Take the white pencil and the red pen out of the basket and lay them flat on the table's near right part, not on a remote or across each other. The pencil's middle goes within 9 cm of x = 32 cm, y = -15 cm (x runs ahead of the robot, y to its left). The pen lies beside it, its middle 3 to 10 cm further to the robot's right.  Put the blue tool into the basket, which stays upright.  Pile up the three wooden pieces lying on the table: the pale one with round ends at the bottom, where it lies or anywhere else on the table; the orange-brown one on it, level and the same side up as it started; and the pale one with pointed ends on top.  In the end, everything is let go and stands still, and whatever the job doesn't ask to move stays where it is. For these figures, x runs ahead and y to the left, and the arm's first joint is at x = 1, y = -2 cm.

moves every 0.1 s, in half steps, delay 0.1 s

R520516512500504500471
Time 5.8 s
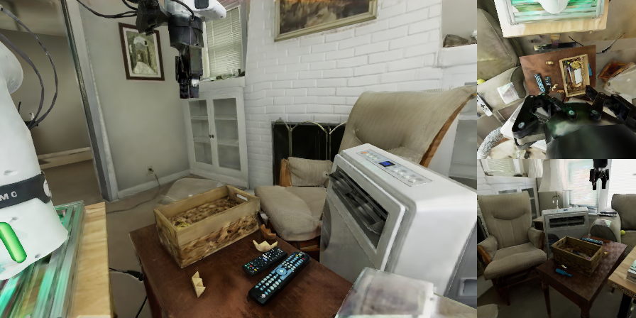C515 R470500392492600498457498590084e375399336

R539532522500508500471
R567572538500522500474
R586604548498534501484
R597638555498550504494
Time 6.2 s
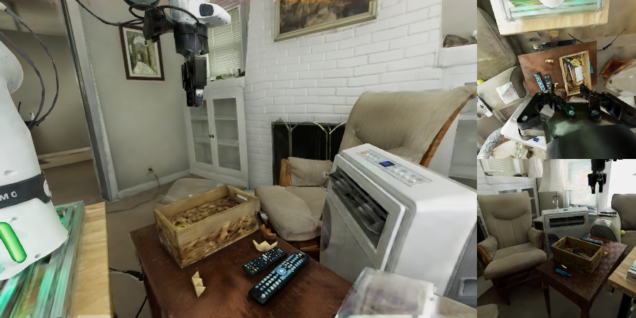C515 R475507395493600499463498593056e383398340

R601660560499564506500
R600672563499576506500
R599674561501584507500
R598674562501588507500
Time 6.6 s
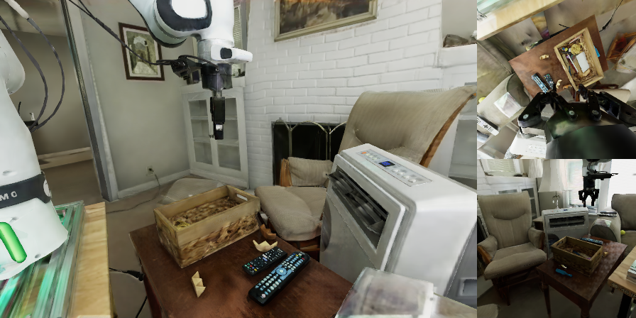C515 R487530401492600501495499600056e405398352

R598672562501592504500
R598674562501594504500
R598674562501596504500
R598676559501594504500
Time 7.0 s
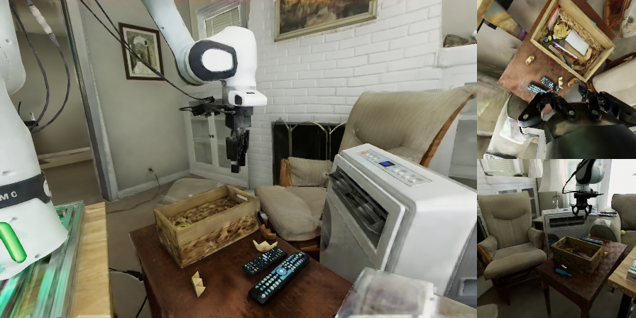C515 R499554409492600505540499592056e429408365

R599676558500590503500
R594674555500582503500
R588672554498576501500
R574654546500562500500
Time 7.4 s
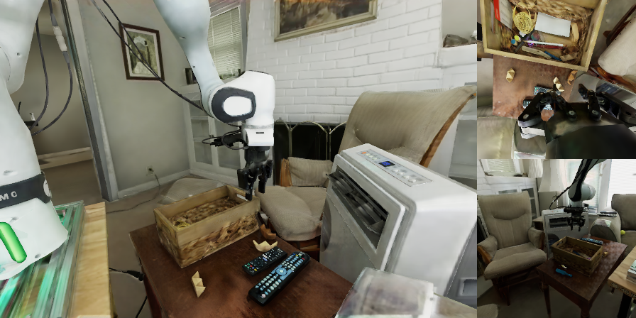C515 R509579415492599508574500567056e447425375

R560636536499550498500
R540602524499536498500
R527574514499526498500
R519540510500516497500
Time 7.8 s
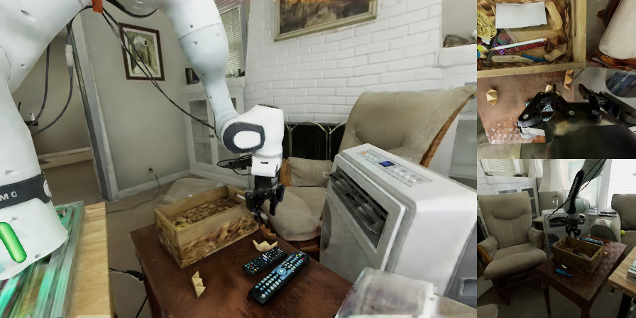C515 R514595418493599509585501552056e455438381

R516518507500510497500
R515504506500506497500
R512498505
R511498504
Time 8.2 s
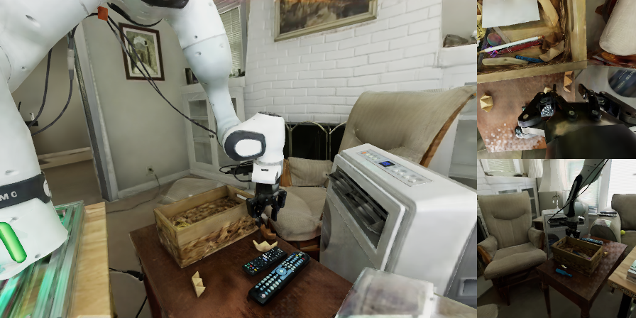C515 R515599419494599509587501549056e457442383

R508498504
R507500502
R504500502
hold
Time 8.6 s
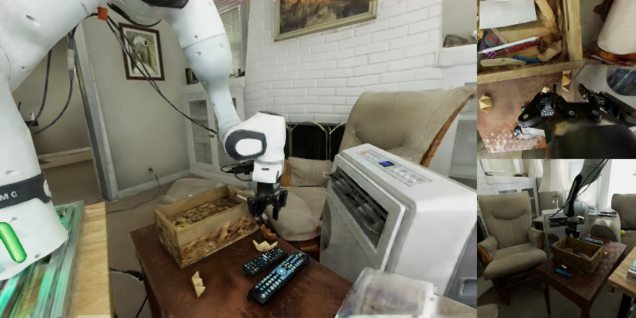C515 R516599419495599509588500548056e456443383

hold
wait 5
R505516506500504500500
R510530512500506500500
R508546516500508500500
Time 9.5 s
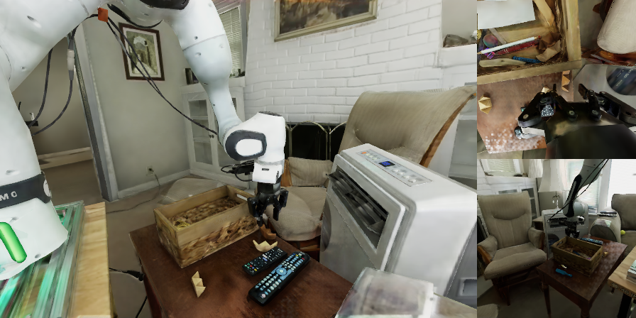C515 R517600419495599509589500546056e457444384

R505558516500508500500
R502558512
R499554508
R499542506
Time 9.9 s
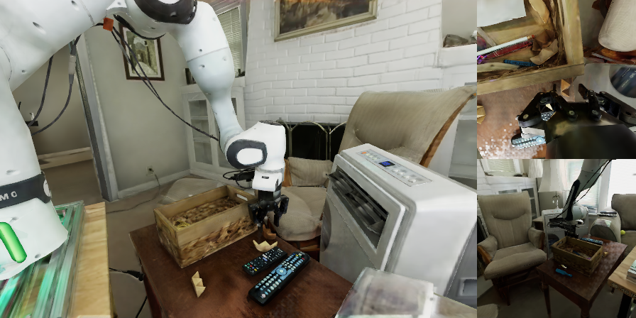C515 R517606420495599509590500544056e458449386

R499532506
R501522507
R499516508
R498510507
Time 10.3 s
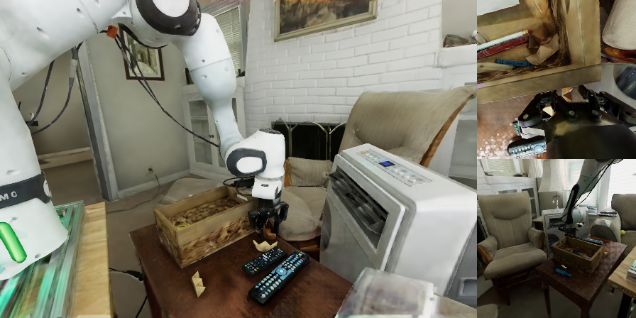C515 R517612420495600509590500543056e459454387

R496506508
R496502508
R496500508
R496500508503500500460
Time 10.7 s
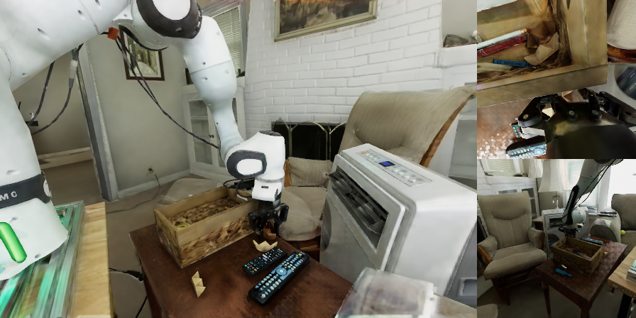C515 R517613420496600508590500543056e459455387

R496500508503500500460
R497500505503500500460
R494502502501500502460
R500500500500500500500
